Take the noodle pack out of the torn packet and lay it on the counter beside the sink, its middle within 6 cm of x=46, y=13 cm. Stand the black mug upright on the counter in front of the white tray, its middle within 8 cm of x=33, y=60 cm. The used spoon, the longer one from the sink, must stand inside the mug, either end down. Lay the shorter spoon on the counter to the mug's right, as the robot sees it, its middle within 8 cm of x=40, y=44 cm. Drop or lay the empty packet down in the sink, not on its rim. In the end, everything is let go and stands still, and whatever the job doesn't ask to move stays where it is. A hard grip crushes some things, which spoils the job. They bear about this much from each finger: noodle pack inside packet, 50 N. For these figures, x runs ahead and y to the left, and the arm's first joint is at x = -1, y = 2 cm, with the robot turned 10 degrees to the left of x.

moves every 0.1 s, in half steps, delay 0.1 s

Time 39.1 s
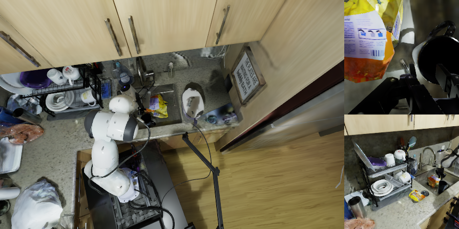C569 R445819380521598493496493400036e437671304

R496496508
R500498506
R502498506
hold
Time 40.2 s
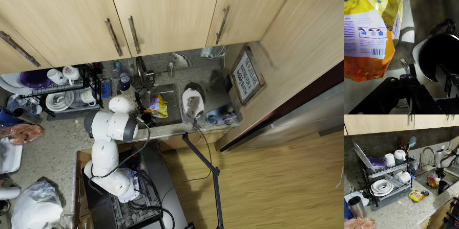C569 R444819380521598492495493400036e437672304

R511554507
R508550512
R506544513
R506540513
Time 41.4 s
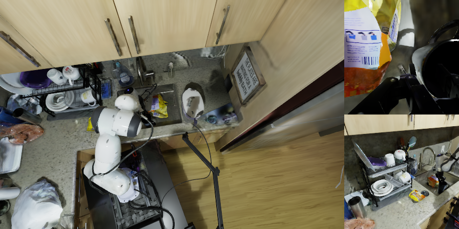C569 R447831379520597490496491401036e439678311

R501516510
R501516510
R501516508
R500514506
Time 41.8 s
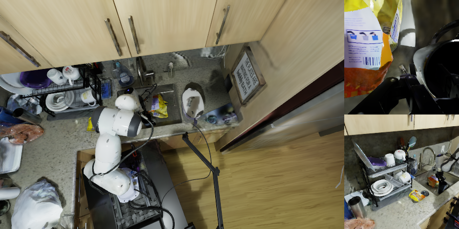C569 R447831380521597491496492400036e440679311

R499512504
R499506504
hold
hold
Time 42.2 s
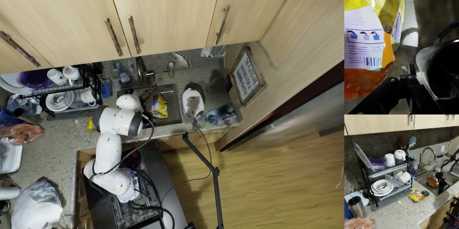C569 R447833381520598492496493400036e440680312

hold
hold
hold
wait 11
R501498497500500500464
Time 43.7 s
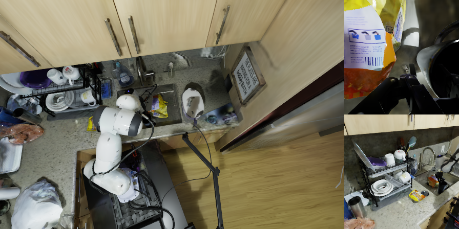C569 R447833381520598493496493400036e440680312

R501498497500500500464
R501498497500500500467
R501498497500500500477
R499498498500500500486
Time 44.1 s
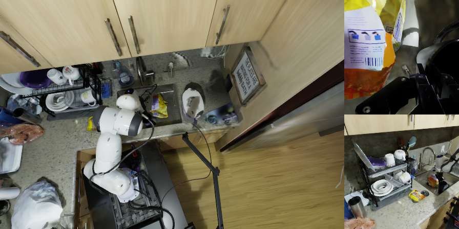C569 R447833381520598493496493400008e440680312

R499498498500500500492
R499498498500500500492
R499498498500500500492
hold
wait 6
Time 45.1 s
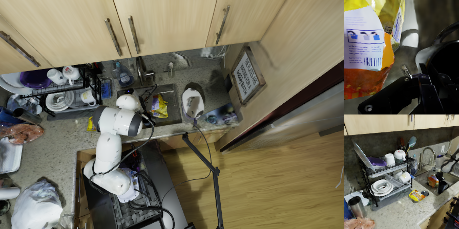C569 R447833380520598492496493400008e440680312

hold
R500472500
R498446501
R493402498
R487366494
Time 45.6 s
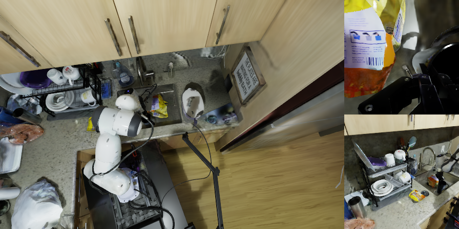C569 R446829382520598494495495400007e438676309

R483340487
R481328481
R472328474
R464332468
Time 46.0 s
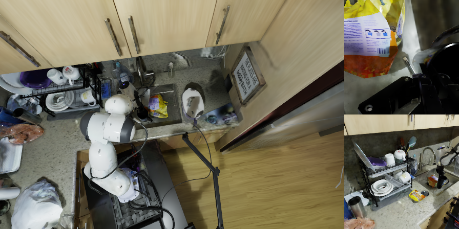C569 R444810382520598494494495400007e433667299

R442348459496498499493
R423360454496500501493
R414394451496502501493
R412420452
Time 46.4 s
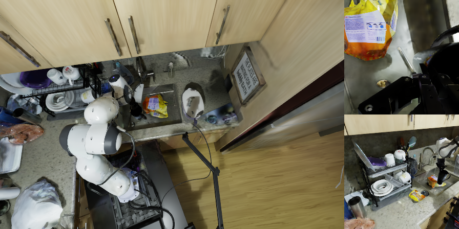C569 R435789378521598493493494400007e423658285

R415442455498502501493
R438460466
R437468469498504501493
R428470469499506503493
